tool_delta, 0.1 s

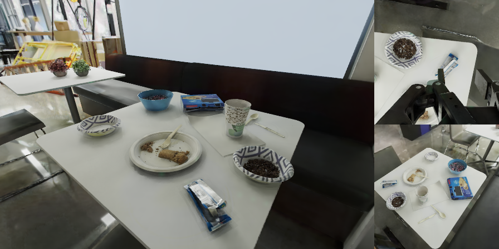R 172 -65 282, 2 99 -13, -52 -11 -85, 46. Camera 345, 0 45 89, 100 0 0

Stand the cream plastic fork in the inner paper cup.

R470482520502501484501
